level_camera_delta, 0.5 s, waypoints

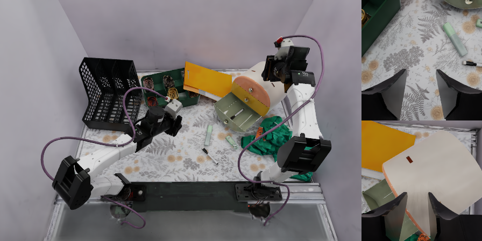R 366 649 629, -8 53 84, 100 1 8, 32. L -35 784 462, 59 48 65, 75 -3 -66, 45. Camera 955, -2 86 52, 100 2 0

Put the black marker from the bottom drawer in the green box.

R499473505509499499499 L367462454499470505501
